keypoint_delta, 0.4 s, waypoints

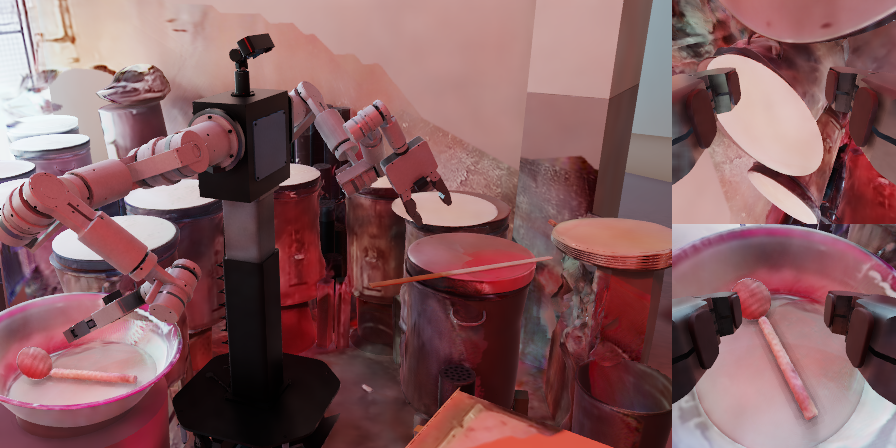R -642 814 1456, -71 55 44, 54 1 84, 101. L 320 683 1998, 43 81 39, -83 53 -18, 102. Camera 1569, 0 34 94, 100 0 0

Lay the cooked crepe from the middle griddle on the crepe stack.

R499502500503499503498500495 L458601543568480531496416559
